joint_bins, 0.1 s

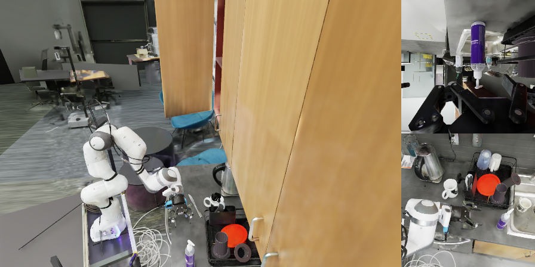R joints -83 -15 59 -149 -79 124 138, 336 -363 167, -18 -92 -36, 98 -19 0, 76. Camera 81 -1112 1205, 37 77 -51, 90 -43 0

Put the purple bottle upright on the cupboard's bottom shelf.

126 138 128 131 123 121 130 220
